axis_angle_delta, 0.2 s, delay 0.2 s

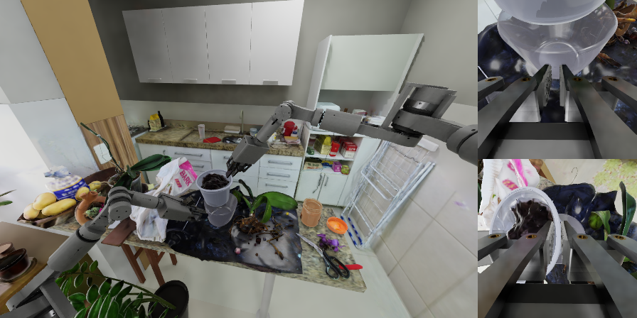R 613 27 228, 28 49 -83, 41 -84 -36, 8. L 548 139 68, 43 -59 -68, -82 -58 -1, 10. Base. Camera 51 -2 594, 88 -1 -47, -1 -100 1

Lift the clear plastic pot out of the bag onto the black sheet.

right position: 0.1 0.0 0.2; rotation: 0.66 -0.30 -0.69 0.1; gripper: 0.0
left position: -0.8 0.5 0.9; rotation: 0.22 0.95 -0.23 0.8; gripper: 1.2
base: 0.0 0.0 0.0
